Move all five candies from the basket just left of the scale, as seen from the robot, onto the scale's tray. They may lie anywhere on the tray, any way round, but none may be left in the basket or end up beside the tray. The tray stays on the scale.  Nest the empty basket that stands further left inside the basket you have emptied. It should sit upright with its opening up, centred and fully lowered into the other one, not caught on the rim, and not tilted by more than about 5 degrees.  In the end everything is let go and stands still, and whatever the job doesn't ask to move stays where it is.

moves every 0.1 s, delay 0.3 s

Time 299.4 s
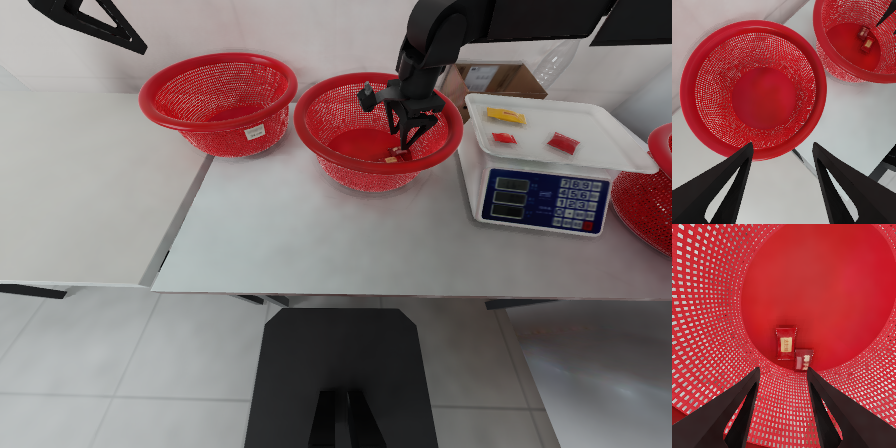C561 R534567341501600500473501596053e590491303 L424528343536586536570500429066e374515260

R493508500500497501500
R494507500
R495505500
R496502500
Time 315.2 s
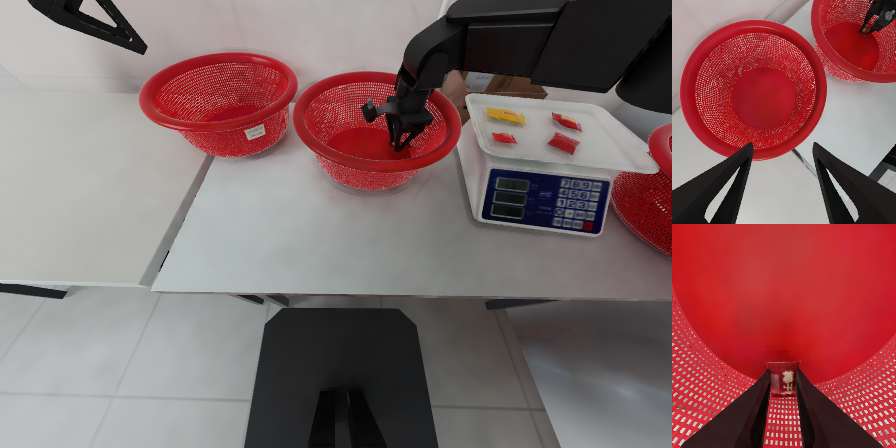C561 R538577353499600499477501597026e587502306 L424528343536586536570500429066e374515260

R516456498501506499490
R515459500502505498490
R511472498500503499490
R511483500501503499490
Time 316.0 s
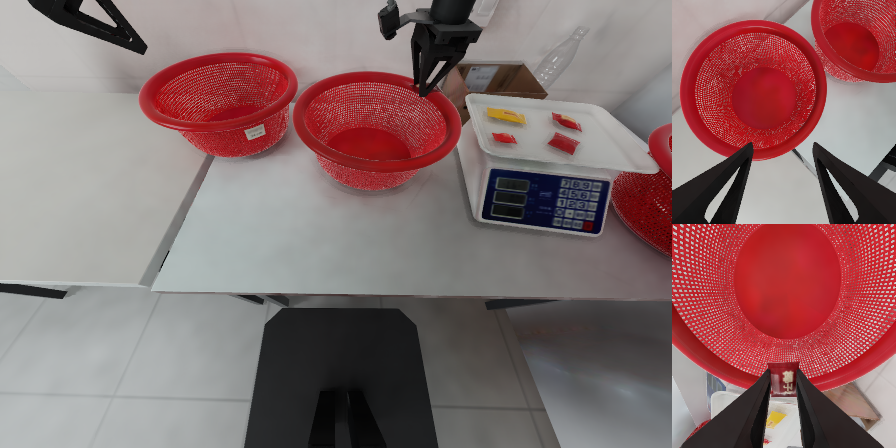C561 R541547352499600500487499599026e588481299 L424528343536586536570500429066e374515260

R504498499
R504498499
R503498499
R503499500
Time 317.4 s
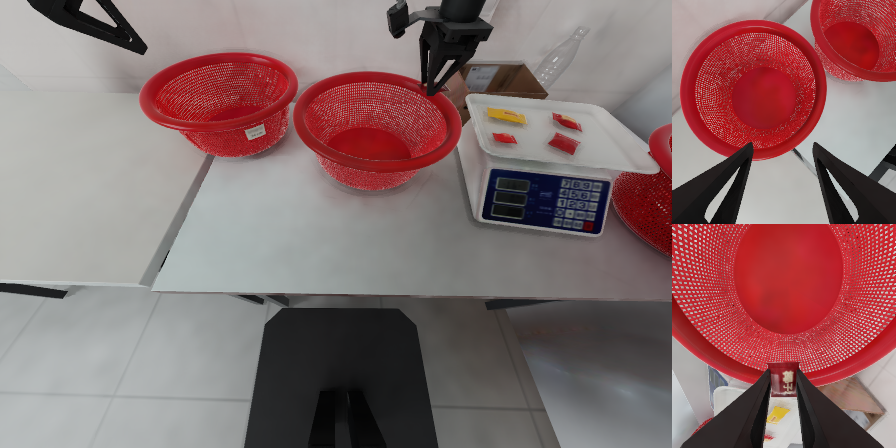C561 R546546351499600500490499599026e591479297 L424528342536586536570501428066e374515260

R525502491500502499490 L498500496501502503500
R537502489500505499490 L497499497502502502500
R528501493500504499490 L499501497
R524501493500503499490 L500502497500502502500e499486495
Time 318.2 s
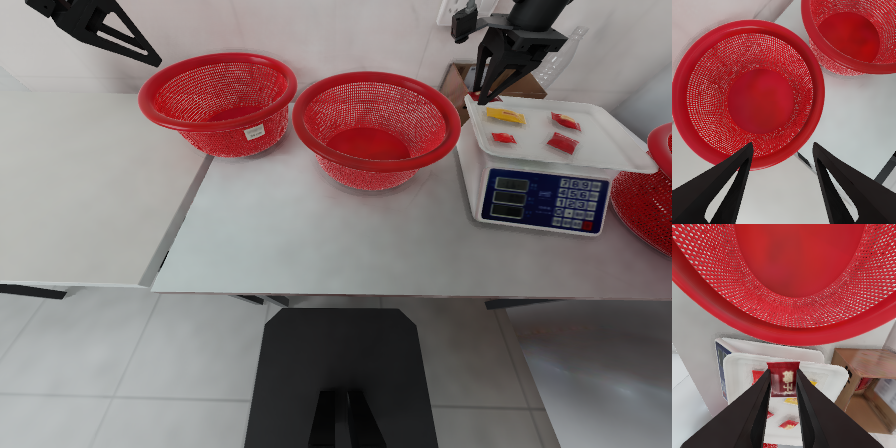C561 R566547344498600500500500600026e607479287 L427531343536587534564504423066e374510260

R527501491500502499490 L502502496501504502500
R537501490500505499490 L502503497501503502500e500488496
R528501493500505499490 L501503497e500486496
R525502494500504499490e514508487 L498501496501502503500
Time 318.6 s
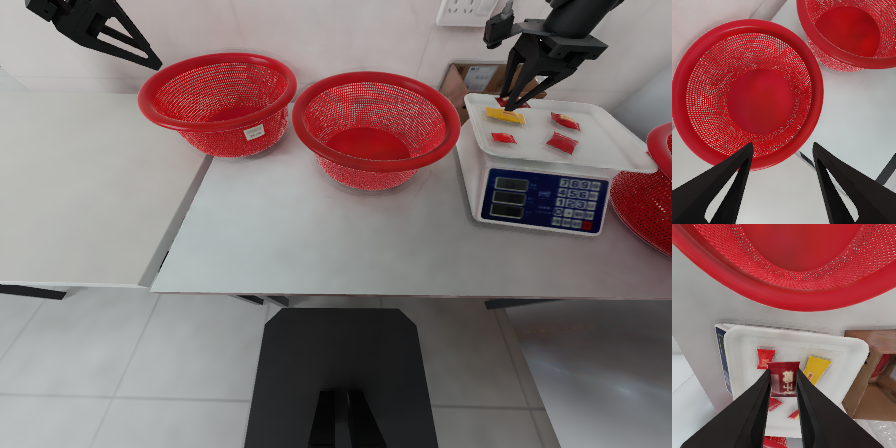C561 R579547340499600500505500600026e616480280 L427532342535587534561506421066e374507259

R530501493501504499490 L500501496501503502500
R536503491501506501490 L501502496501503502500
R526502495501504500490 L501502497
R525502496501503499490 L502502497501502502500e500491497
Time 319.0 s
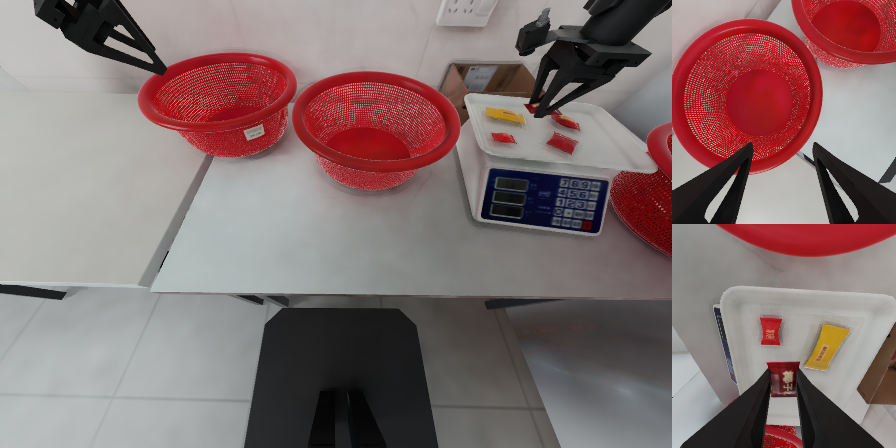C561 R592548336500600499511501599026e622482274 L428533342535587534558508419066e374504259

R531503495500504499490 L502504497501503502500e500490497
R540503493500507500490 L500502496501504503500
R530501496501506500490 L500502497501502502500
R529502496501506499490 L500502498501502502500
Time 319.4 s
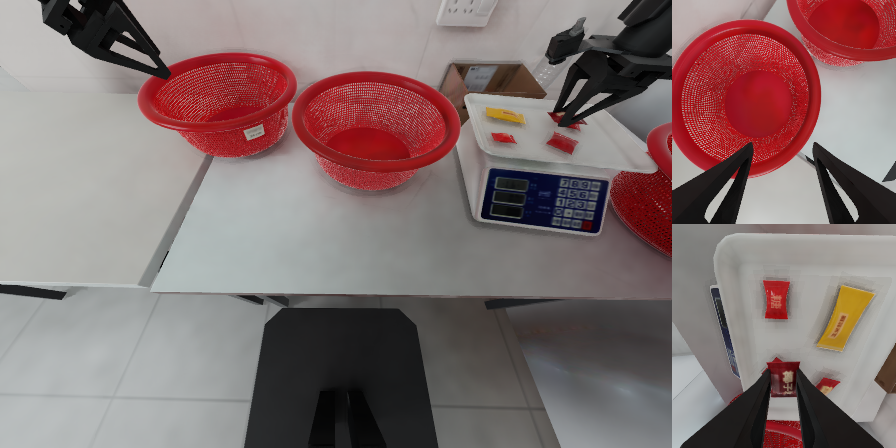C561 R602550332500600499514501599026e628485268 L429534341535588533555509417066e374503259

R532503494501505499490 L502502496501503502500
R540504492501507499490 L503503497501503502500
R531503495501506499490 L503503497501503502500
R523510498500504499490 L504504497501504502500e501492499
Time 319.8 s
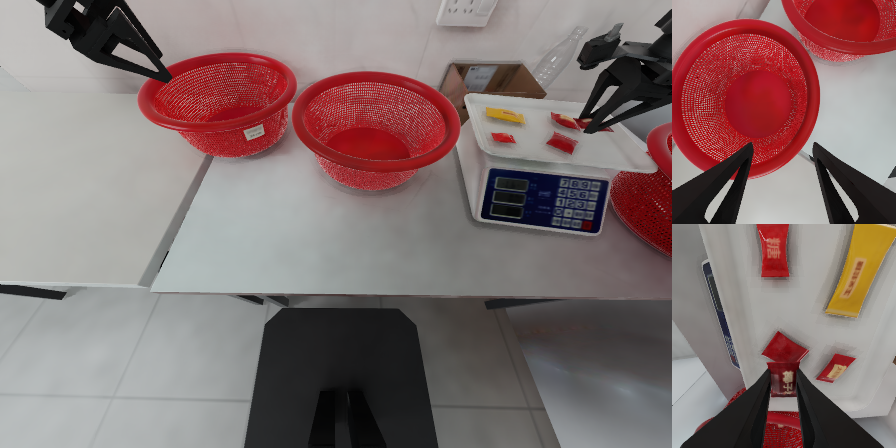C561 R611551330498600499519501598026e632487264 L430535341534588533552511416066e374502259

R520518498500503499490 L505506496502505503500e502492500
R516519497500504500490 L504504496502505504500
R508512499 L507504495501506503500
R502503503501501500520 L506504497502506503500
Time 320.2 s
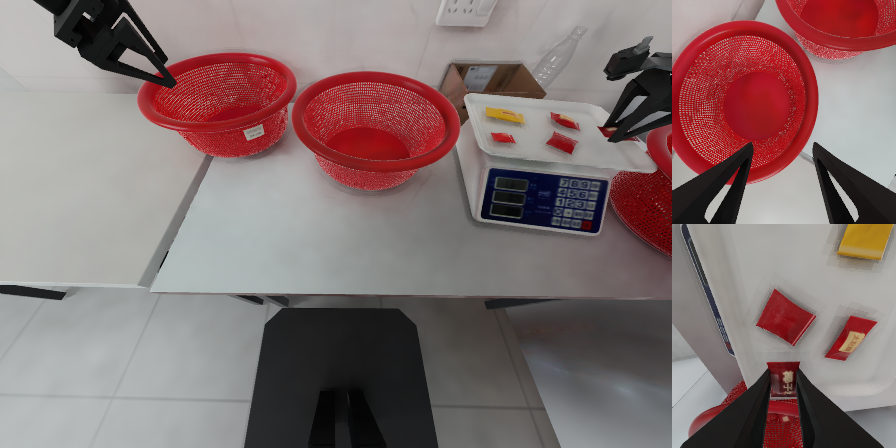C561 R624554327500600500524500597026e635490259 L430537340533588533548514414066e375501259

R500500503500500500520 L507505496502506503500
R502485502500500500518 L508506496501506503500
R503471502 L510506496501507503500
R506468502504506501500 L510507497501507503500
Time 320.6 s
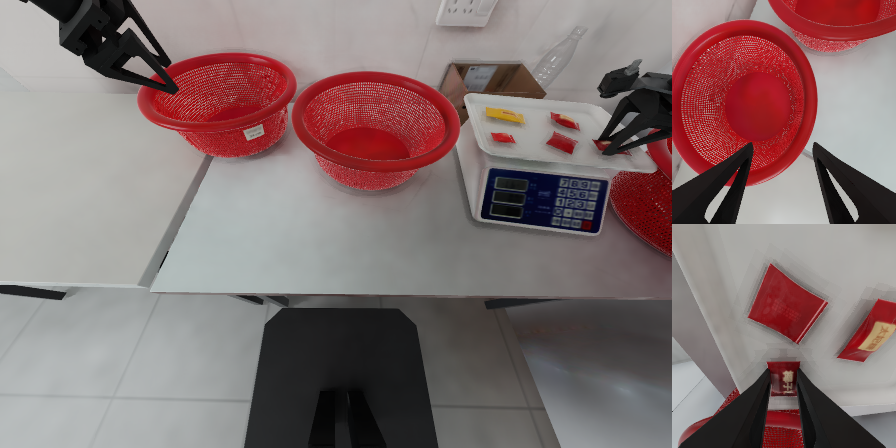C561 R627558326500600500527501596035e636493258 L431538340532588534542519411066e375500259

R505475500505511505500 L511508497501507503500
R506481494505512508500 L511508497501507503500
R510483489505513508500 L511508496501507503500
R507483490505512508500 L511507496501507503500
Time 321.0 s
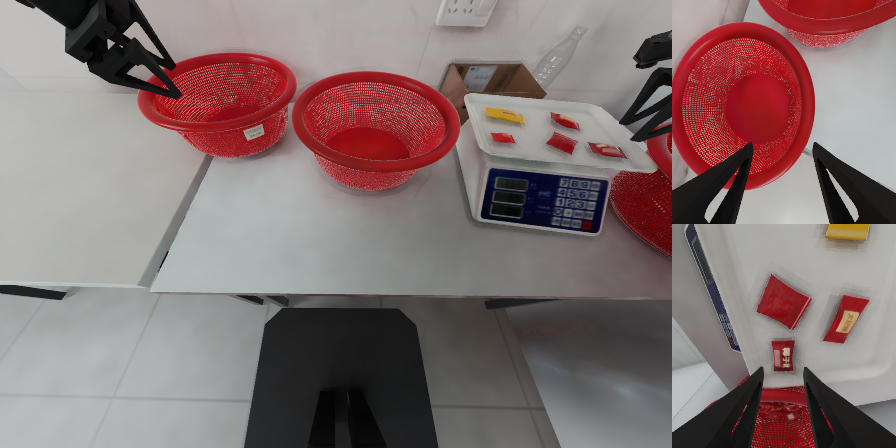C561 R627548326495600503531499595045e637490255 L432539339531589534536522409066e375500260

R505484492505509507500 L512506496501507502500
R503488494503507505500 L510505497501505502500
R503491495502506504500 L509505497500505502500
R501493496502504503500e505509490 L509504497500505502500
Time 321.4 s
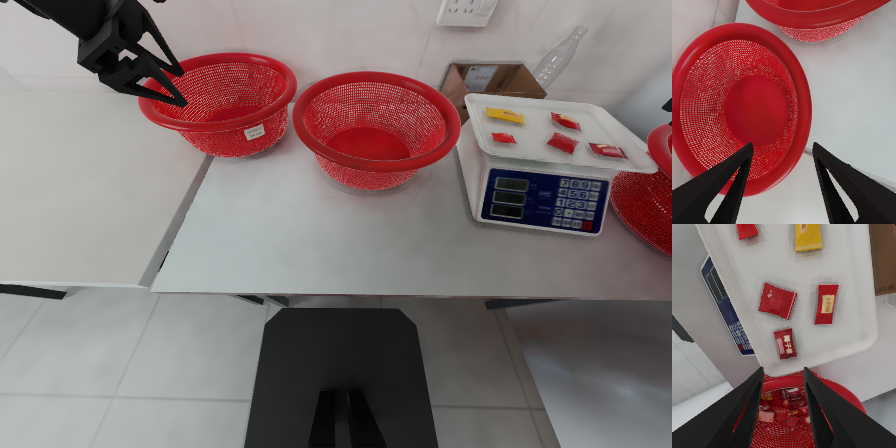C561 R630541323484598512549497587045e640490245 L434541338530589534528525407066e375501261

R502493497502504503500e505510490 L509504499500504502500
R500493498503504504500 L509505498500504502500
R501495499502503502500 L508504498500504501500
R500495499502502501500 L509505497501505502500
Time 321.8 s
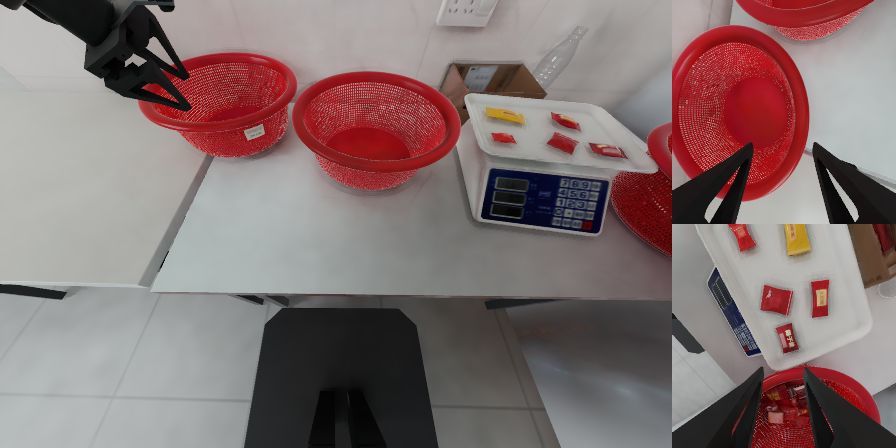C561 R631537320480597516556498583045e642493240 L435543338530590533524527407066e376501261

R501493499502502502500 L509506497502506503500
R500493500 L511505496500506501500
R501495501 L509502498500504501500
R501496501 L507500499
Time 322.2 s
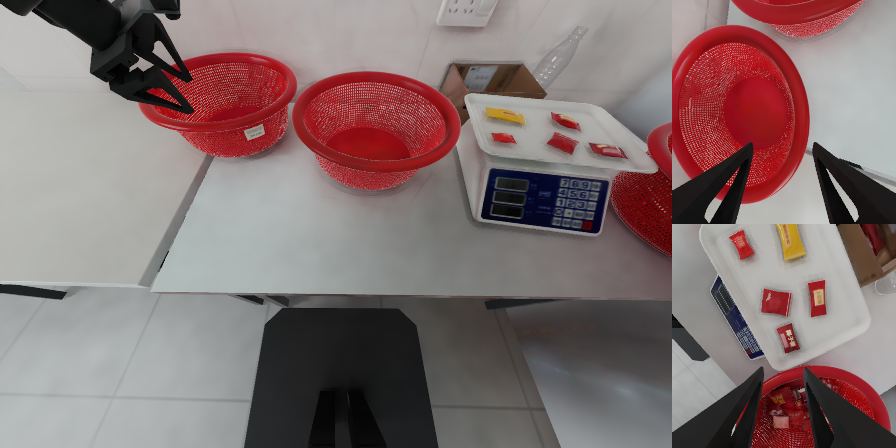C561 R632537319477596519560499580045e643495238 L435544338528590534522528406066e376501262

R501496501 L506500499
R501496502 L506500499
R501496502 L506500499
R501497501 L505500499
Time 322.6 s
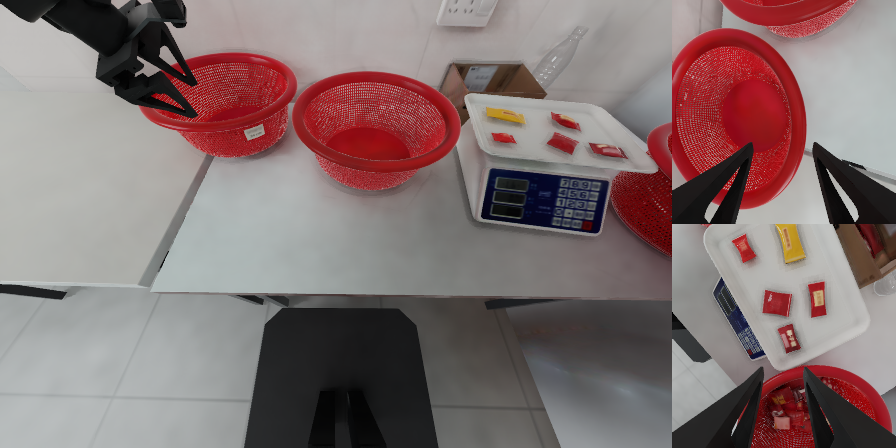C561 R631536319476595519560499580045e643495237 L437545337528590533518529406066e376501263

L502500499
hold
hold
hold
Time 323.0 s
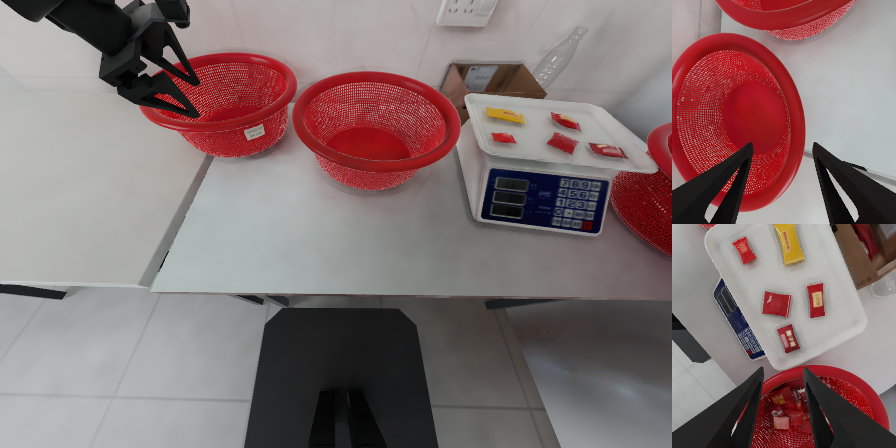C561 R631535319476595520560498580045e643495237 L438545337529590532516529406066e377502263

L504514499
L508528498
L508533495
L504526496
L500519499
L499516499
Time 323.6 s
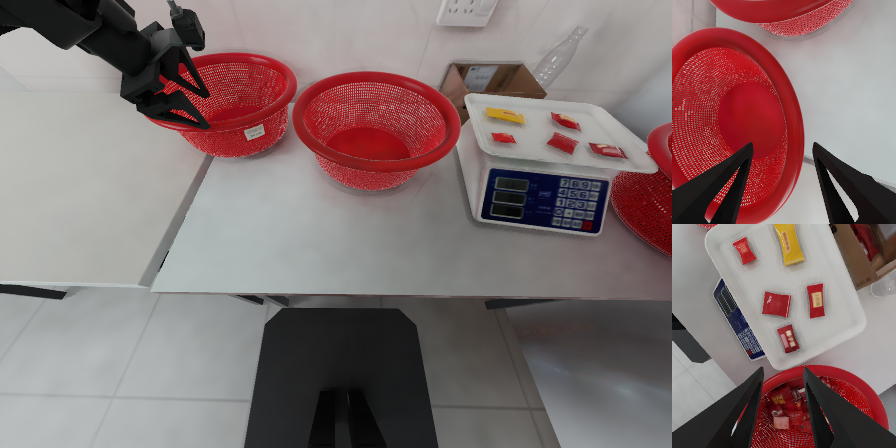C561 R631535319476595520560498580045e643495237 L440552337529590533516530406066e377504264

L499509499499499499460
L499503499499499500460
L498500499499499500460
L499500500500499500470
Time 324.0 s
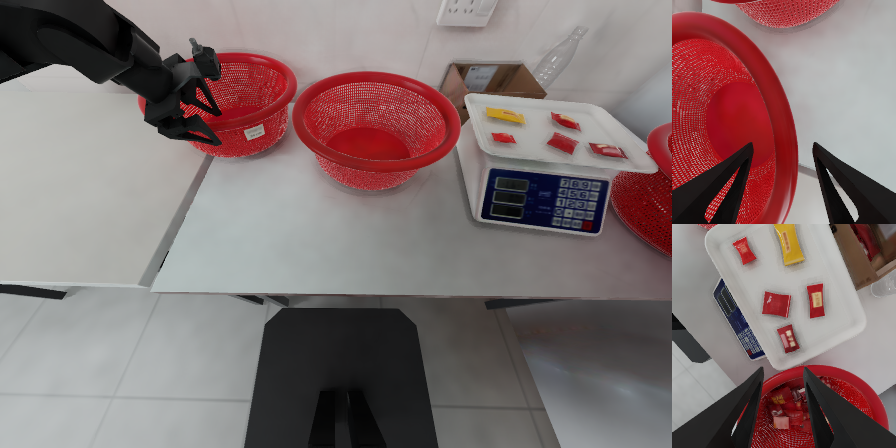C561 R631535319476595520560498580045e643495237 L440559337529590533515529406059e377507265

L499499500500499500480
L499499499500500499480
L498499500500500500480
L498486499
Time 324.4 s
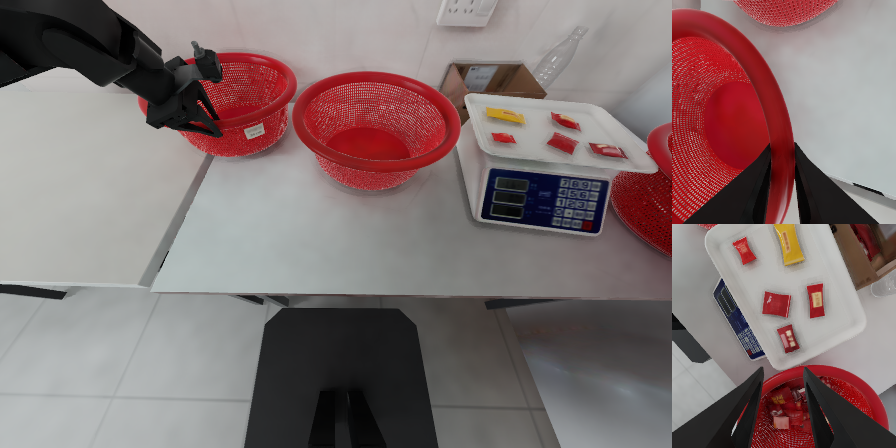C561 R631535319476595520560498580045e643495237 L440559336529590533516529406022e377507265

L498472498
L498457499
L498447500
L500441501503499499490e501484496
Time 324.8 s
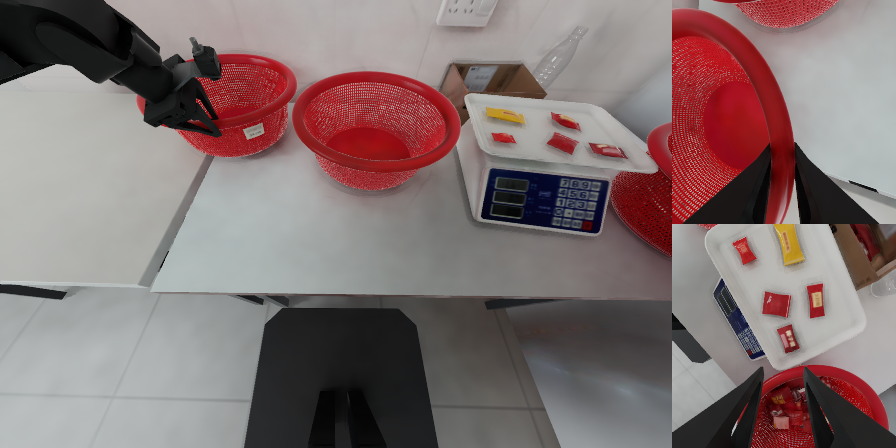C561 R631535319476595520560498580045e643495237 L441557335529591531516527405022e377506265

L504440501503499499490e504482499
L511445503504499499490
L515449503504499500490
L512466502
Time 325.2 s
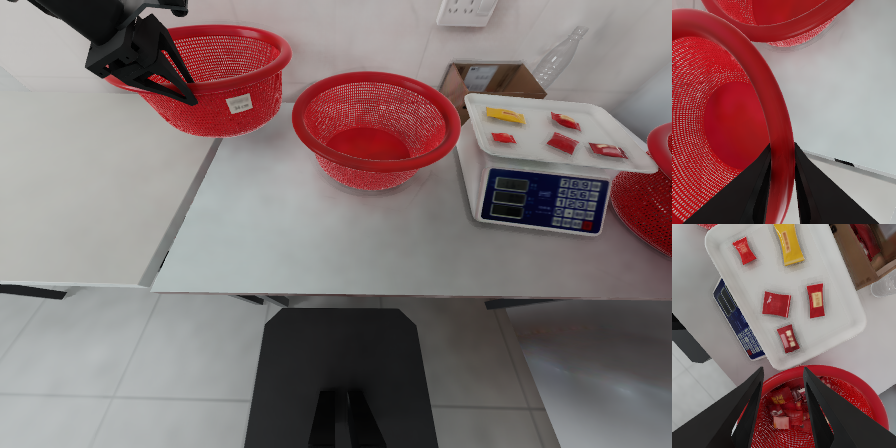C561 R631535319476595520560498580045e643495237 L441542332528591529515525405022e376501263

L507477503
L502487503e504484498
L500491505e503486497
L497494505
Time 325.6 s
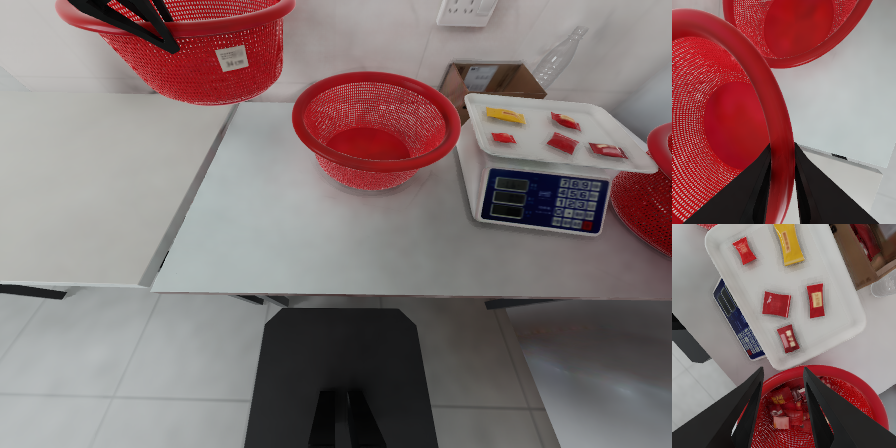C561 R631535319476595520560498580045e643495237 L446524331528591531515528405022e379493264

L498496504
L499496504
L499496505
L499497504
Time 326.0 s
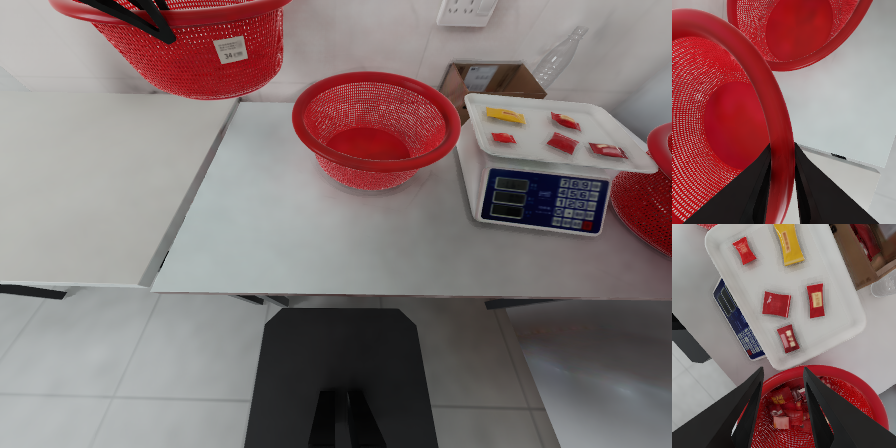C561 R631535319476595520560498580045e643495237 L446522331528590532515528405022e380490263

L500498502
hold
hold
hold
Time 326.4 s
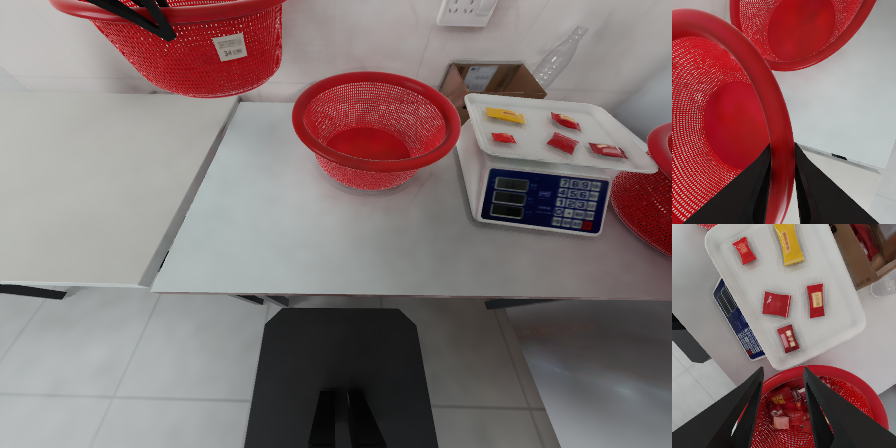C561 R631535319476595520560498580045e643495237 L446522332528590532516528406022e380490264

hold
L514499496
L529499492
L540501485500504501490
L531502485500505501490e510485506
L528503486500504501490e510483504
L529502486
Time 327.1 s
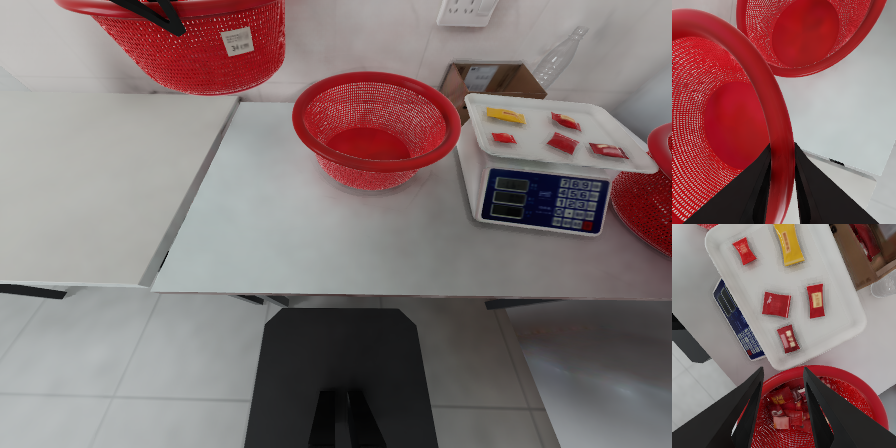C561 R631535319476595520560498580045e643495237 L450521333528590533521528406022e381489265

L539504483499504502490
L530504484500505502490
L527503486500503501490
L530502486e515485508
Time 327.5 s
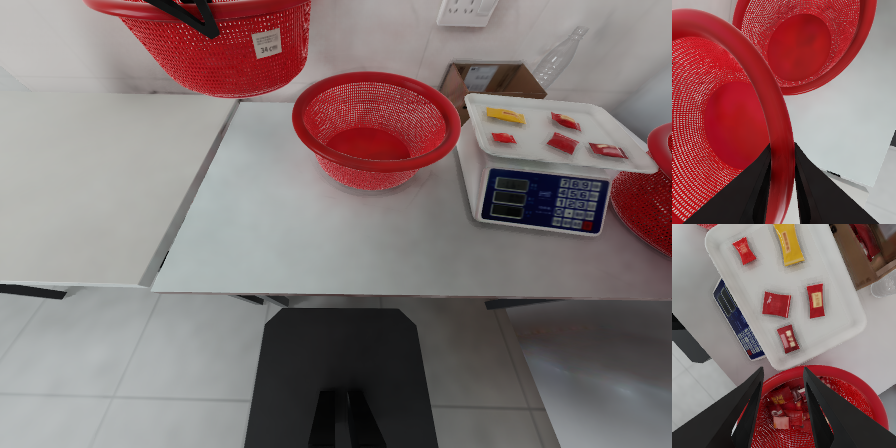C561 R631535319476595520560498580045e643495237 L463520330529590533520529406022e386483269

L539502482500504501490e522481513
L527503484501505503490
L524506485499503502490
L529503487
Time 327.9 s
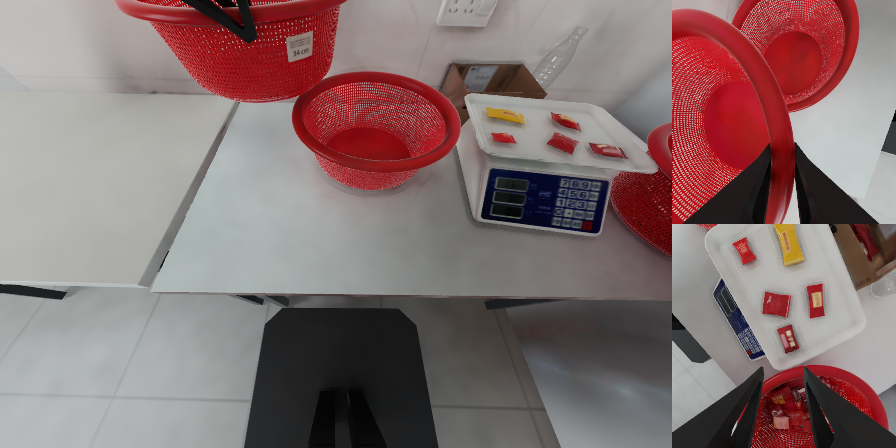C561 R631535319476595520560498580045e643495237 L476520327530589534520529406022e392479274

L538503482500504501490
L527503484500504501490
L524502486500503501490
L529500487e524486509
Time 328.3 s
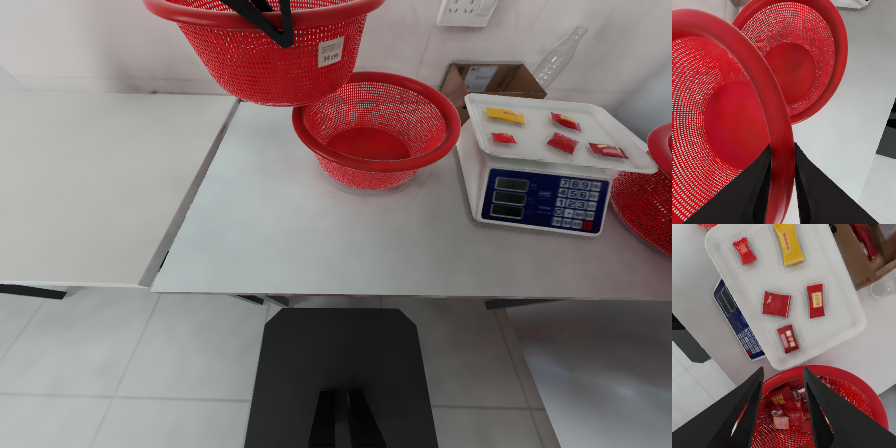C561 R631535319476595520560498580045e643495237 L487521324529590533519529406022e400474278

L539500482501504501490e532483512
L525502485501503502490
L523505486
L527504487
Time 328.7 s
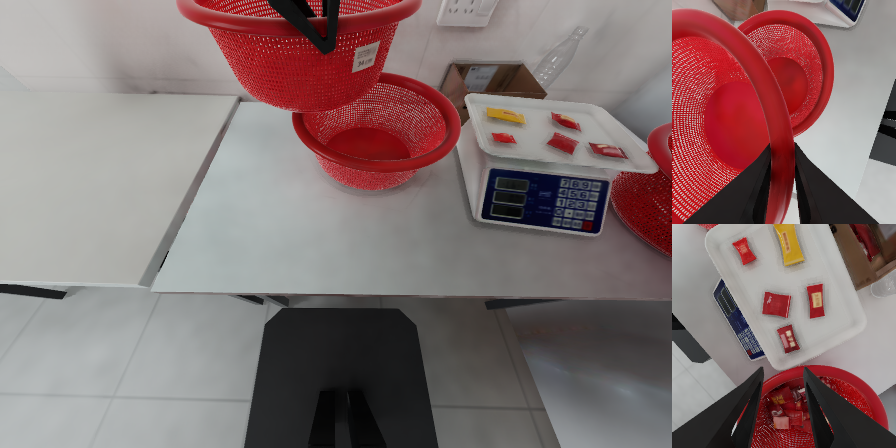C561 R631535319476595520560498580045e643495237 L499520320530589534519529406022e408470283

L537503483500504501490
L526501486500504501490
L523500489
L528502491
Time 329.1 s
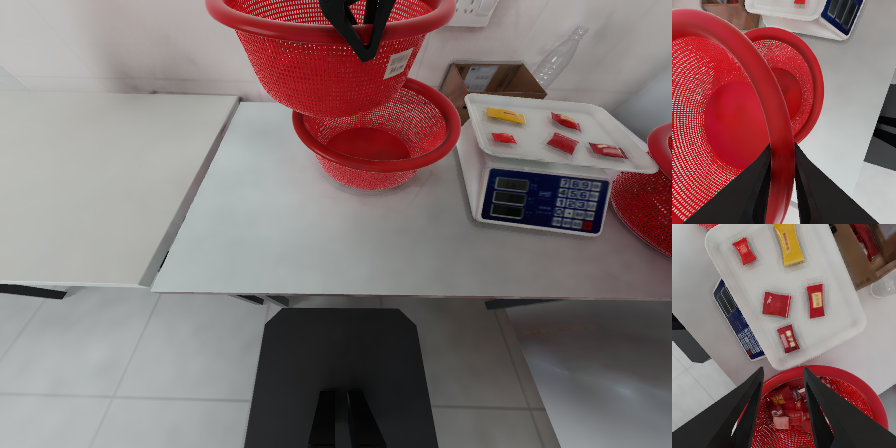C561 R631535319476595520560498580045e643495237 L508521318529590534520529406022e417467287

L535503488
L526502490
L512507497
L506511500
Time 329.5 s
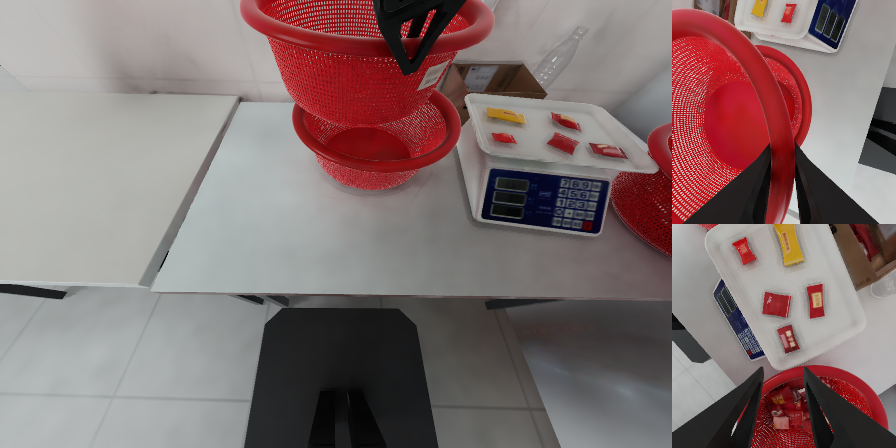C561 R631535319476595520560498580045e643495237 L519522313528590533517529406022e429464290

L504517498
L503518496
L501517496
L501514495e503511509
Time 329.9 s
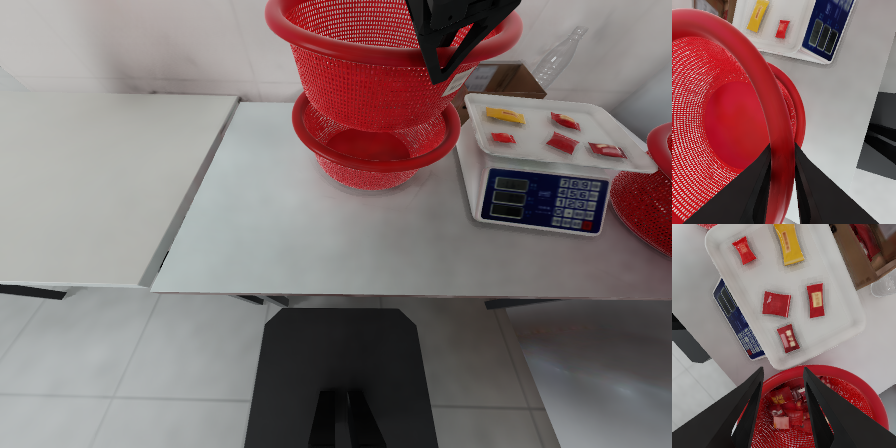C561 R631535319476595520560498580045e643495237 L527523311530589534517530406022e436463292

L501514494e503511509
L501515492
L502512492
L501511493
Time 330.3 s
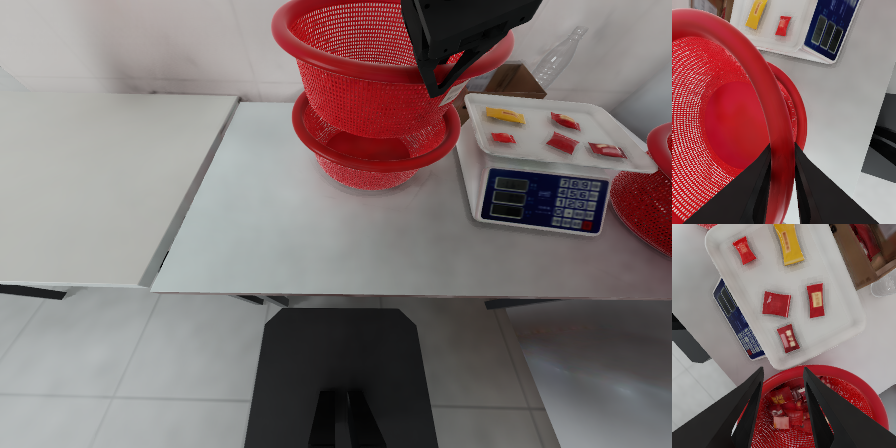C561 R631535319476595520560498580045e643495237 L528528312529589534518530406022e439465294

L500508494
L499507495
L499507495
L499507495
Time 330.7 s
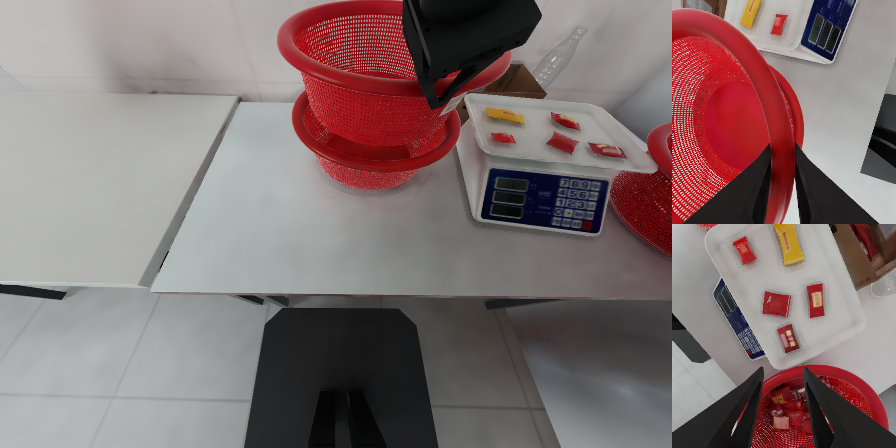C561 R631535319476595520560498580045e643495237 L529530311530589534517530406022e440467296

L498506495
L498505496
L499502499
hold
hold
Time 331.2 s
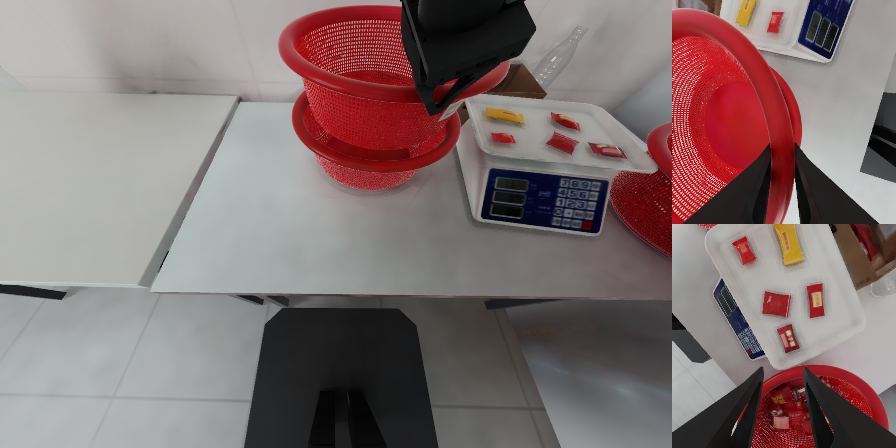C561 R631535319476595520560498580045e643495237 L529532310529590533516529406022e440468296

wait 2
L498513503501500499490
L497527505
L494538502
L496537501
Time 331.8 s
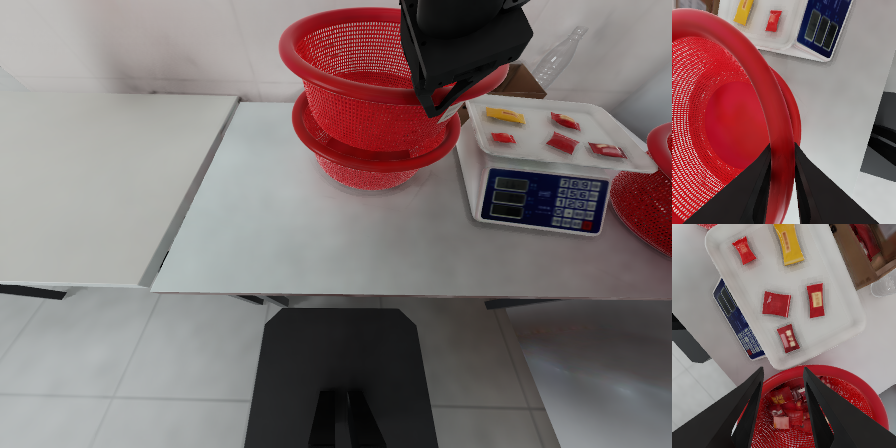C561 R631535319476595520560498580045e643495237 L530532311530589534516530406022e440469297

L498531499
L500529496e507522512
L501521496e505518510
L501516496
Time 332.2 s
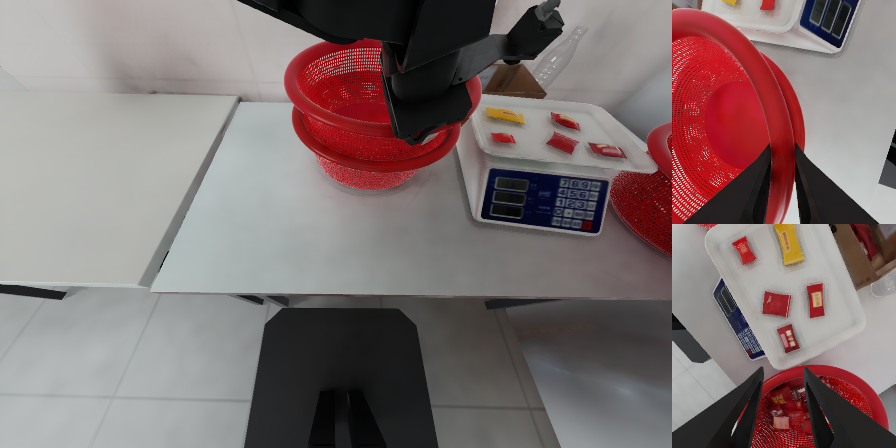C561 R631535319476595520560498580045e643495237 L528546313531589535517531406022e441475301

L501511498
L500513498
L500511498500500501536
L499510497499500502536
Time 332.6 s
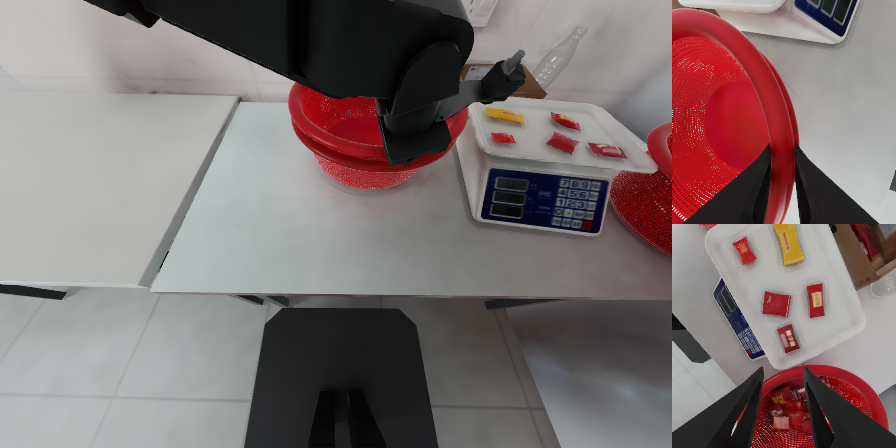C561 R631535319476595520560498580045e643495237 L528553312531589534517530406022e442481304

L499509495498501502530
L499508495498501502510
L500504497
L500502497
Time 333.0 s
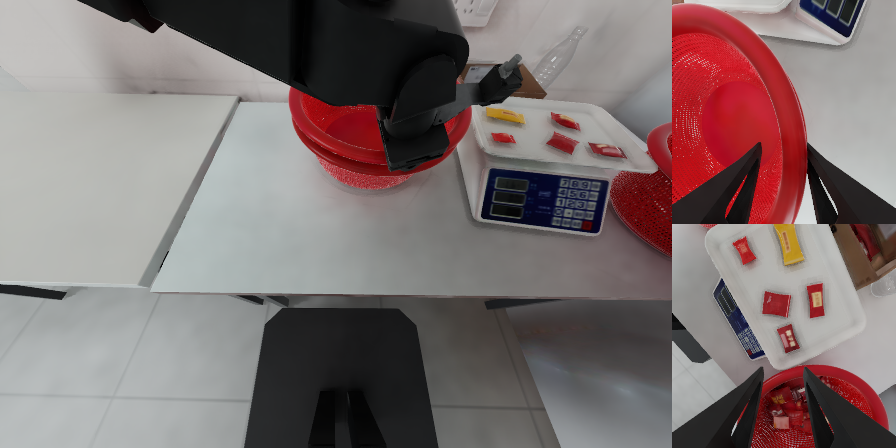C561 R631535319476595520560498580045e643495237 L529554313531588536518532407051e443482304

L500502498
L495485493
L490469488
L489450492
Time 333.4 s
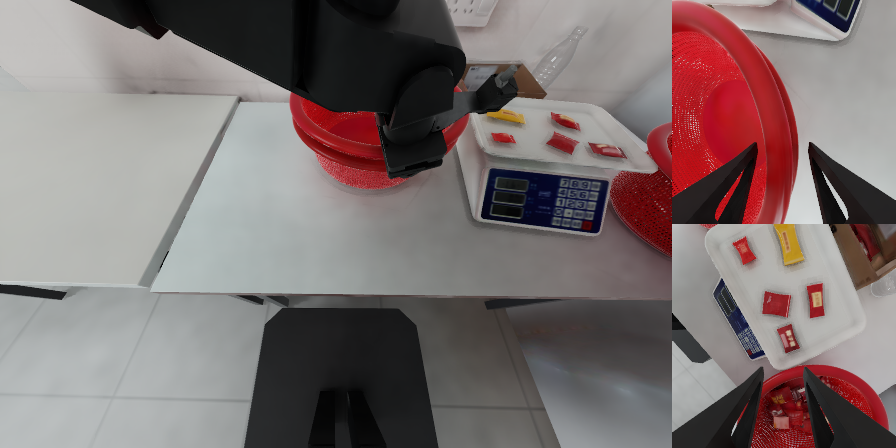C561 R631535319476595520560498580045e643495237 L528555312530588535517531407056e443481304

L485440502503498497500e465480482
L486443508502497497500e466486484
L489449508501498496500
L493459512503497497500
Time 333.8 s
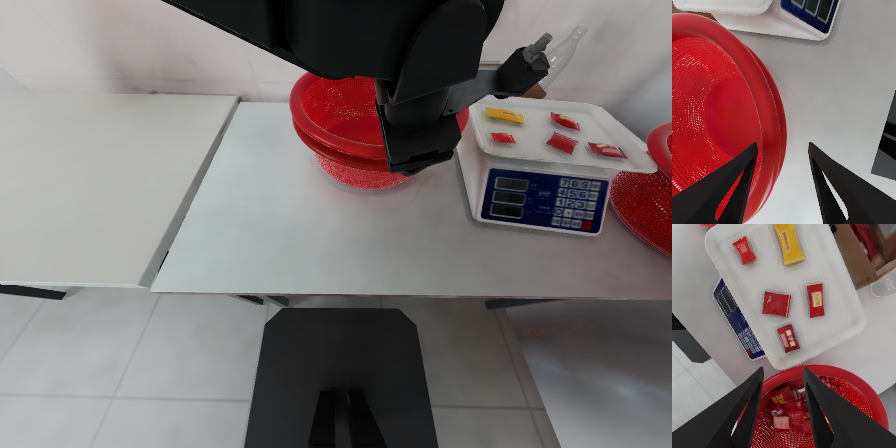C561 R631535319476595520560498580045e643495237 L526548307528591532513529405056e441477302

L495467514502496496500
L496482511500497497500
L496488511501496497500
L496490510501496498500
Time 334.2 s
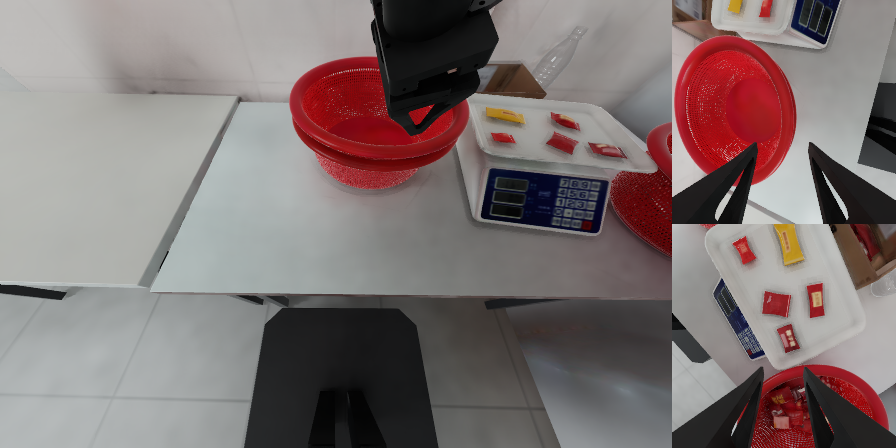C561 R631535319476595520560498580045e643495237 L522531306529590533513530406056e432472297

L497490508501497498500
L497490509501497498500
L497490509501497498500
L498492507501497498500
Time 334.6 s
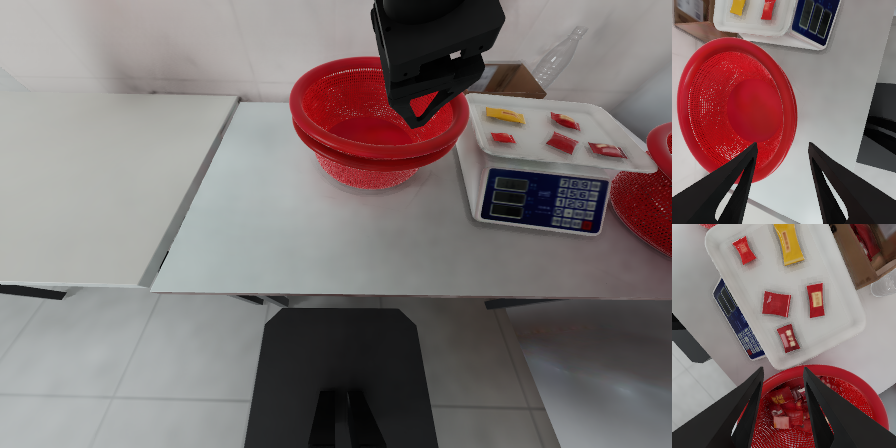C561 R631535319476595520560498580045e643495237 L522530307529590532513530405056e431471296

L499496503
L500498501
hold
hold
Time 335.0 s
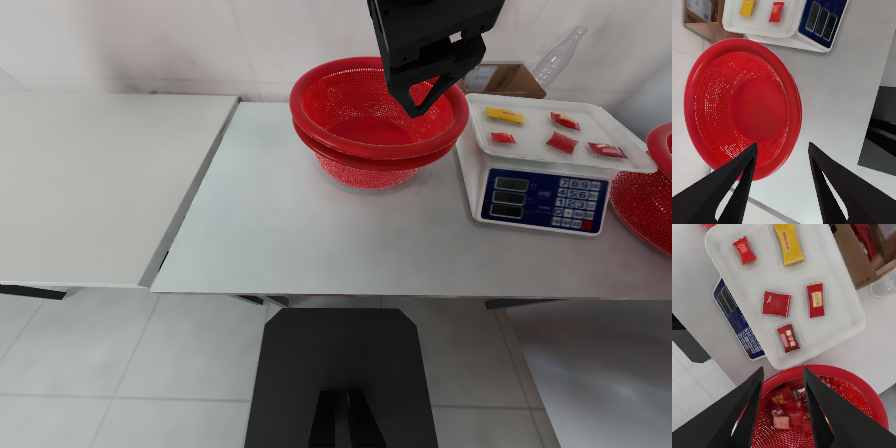C561 R631535319476595520560498580045e643495237 L521528309529589534515530406056e430471295

hold
hold
hold
hold
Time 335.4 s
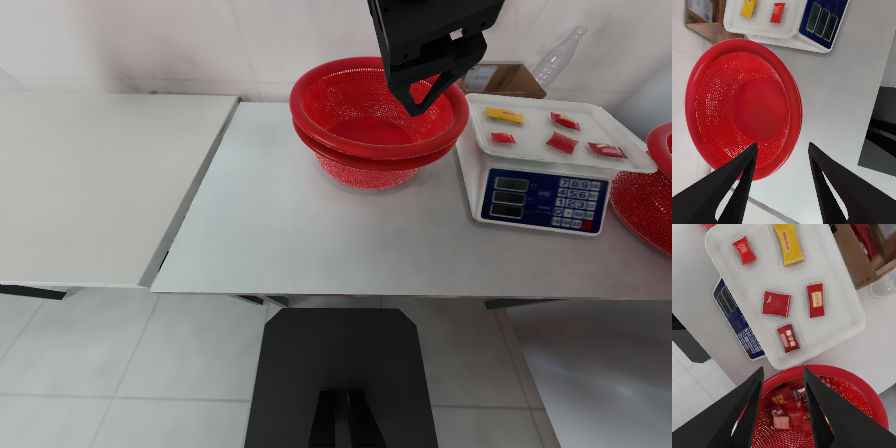C561 R631535319476595520560498580045e643495237 L521527309530589534516531406056e430471295

hold
hold
hold
hold
